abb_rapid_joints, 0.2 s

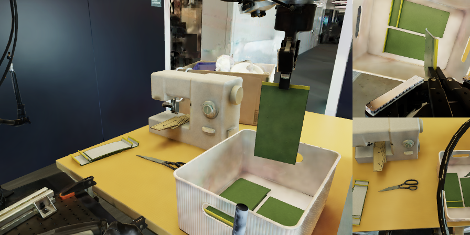R joints -19 30 -7 -72 5 102 43, 652 -286 365, 1 2 -100, 93 36 2, 4. Camera 73 -566 493, 63 70 -33, 75 -66 0
MoveAbsJ [-19.4,30.2,-6.7,-72.4,4.7,102.5,42.7], vmax, fine, tool0;
g_MoveTo 3.6;

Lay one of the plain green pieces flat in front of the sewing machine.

MoveAbsJ [-17.2,23.4,-5.4,-78.8,2.0,102.0,37.4], vmax, fine, tool0;
g_MoveTo 0.4;
